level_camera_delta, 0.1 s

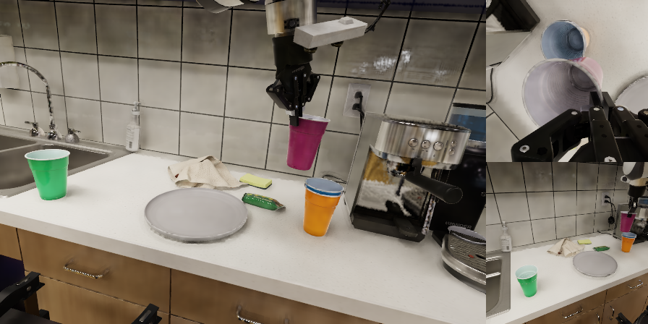R 120 56 537, 25 95 19, -78 31 -54, 6. Camera 336, 3 29 96, 99 -10 0

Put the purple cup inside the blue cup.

R558526504500506497499
